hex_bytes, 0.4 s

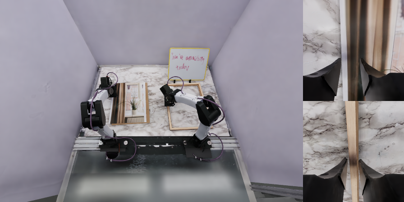R 145 922 489, 1 91 41, 100 -2 1, 25. L -312 894 568, -4 80 60, 100 0 6, 39. Camera 959, 1 87 49, 100 -1 0

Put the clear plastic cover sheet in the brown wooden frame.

7FD6CB8579A782B9A9B968008008008008008008B3
